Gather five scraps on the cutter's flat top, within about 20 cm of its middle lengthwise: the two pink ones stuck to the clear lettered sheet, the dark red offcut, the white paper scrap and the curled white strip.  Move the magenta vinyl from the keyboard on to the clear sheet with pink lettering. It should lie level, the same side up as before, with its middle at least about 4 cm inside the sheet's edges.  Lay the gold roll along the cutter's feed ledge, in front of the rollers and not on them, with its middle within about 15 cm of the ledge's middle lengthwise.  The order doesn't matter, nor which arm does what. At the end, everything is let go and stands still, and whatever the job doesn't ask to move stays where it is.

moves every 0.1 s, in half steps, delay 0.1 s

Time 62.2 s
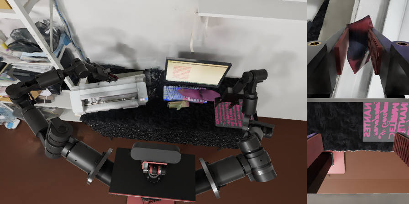C562 R622785393499600502600501492087e645754345 L435782448541586532539515409024e340694364

L478508500500506500500
L478512500500506500500
L478514500500506500500
L478514498498506500500
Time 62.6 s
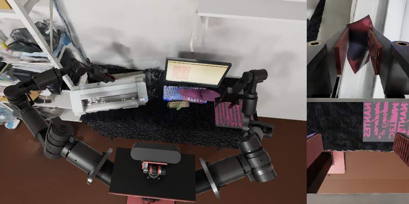C562 R622785393499600502600501492087e645754345 L430784448542586529533515407024e338693362

L480512498498506500500
L482512500500504498500
L482512500500504498500
L484510499
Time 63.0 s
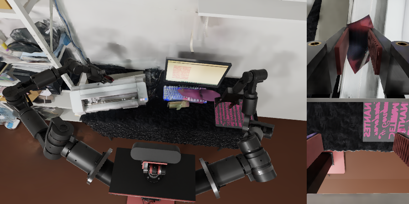C562 R622785393499600502600501492087e645754345 L425787447544586526528515405024e337694361

L486508499500502500500
L488508499500504500500
L490508499498504500500
L490508499
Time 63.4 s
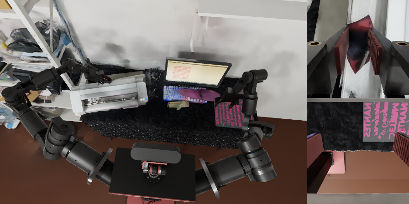C562 R622785393499600502600501492087e645754345 L423788448545586526526515405024e336694360

L494504501
L498504500
L498506500
L496508498
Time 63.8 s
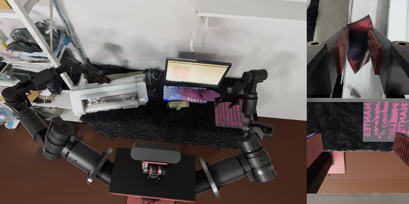C562 R622785393499600502600501492087e645754345 L421789448545586525526514404024e336694360

L498508498500502500500
L498508500
L498506500
L498506500
